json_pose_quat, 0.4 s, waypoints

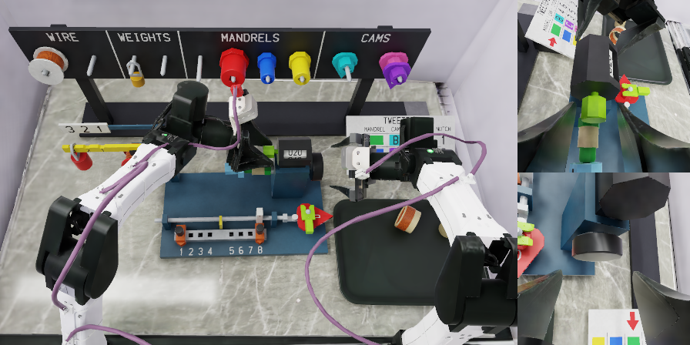R 402 -196 150, 24 87 -44, 88 1 48, 85. L 412 -43 204, -2 -98 -19, -99 -1 17, 50. Camera -24 5 951, 46 -3 -89, -2 -100 3
{"right": {"position": [0.402, -0.196, 0.150], "rotation": [0.191, -0.503, -0.683, -0.494], "gripper": 0.085}, "left": {"position": [0.412, -0.043, 0.204], "rotation": [0.492, 0.583, -0.504, 0.404], "gripper": 0.050}}

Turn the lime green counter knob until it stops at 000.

{"right": {"rotation": [0.191, -0.502, -0.683, -0.495], "gripper": 0.086}, "left": {"position": [0.413, -0.042, 0.205], "rotation": [0.492, 0.584, -0.503, 0.405], "gripper": 0.046}}
